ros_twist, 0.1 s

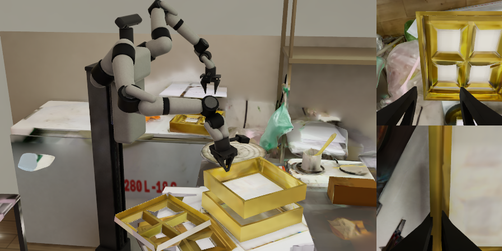R 510 -217 158, 14 16 -98, 76 -66 0, 8. L 213 481 244, 0 0 -100, -100 -9 0, 49. Camera 904 -1637 865, -34 88 -34, 93 36 0

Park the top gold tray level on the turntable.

right_twist: {linear: {x: -0.045, y: 0.069, z: 0.110}, angular: {x: 0.03, y: -0.03, z: 0.45}}
right_gripper: {position: 0.000}
left_twist: {linear: {x: 0.000, y: 0.000, z: 0.000}, angular: {x: 0.00, y: 0.00, z: 0.00}}
left_gripper: {position: 0.050}
